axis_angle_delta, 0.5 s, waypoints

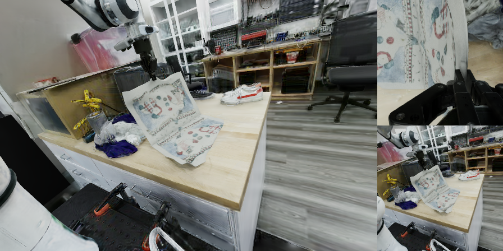R 622 178 271, 1 -1 -100, 33 94 -1, 9. Camera 55 -361 381, 72 51 -47, 47 -86 -21

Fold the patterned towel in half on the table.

position: 0.6 0.6 0.5; rotation: 0.52 0.40 0.76 2.2; gripper: 0.0
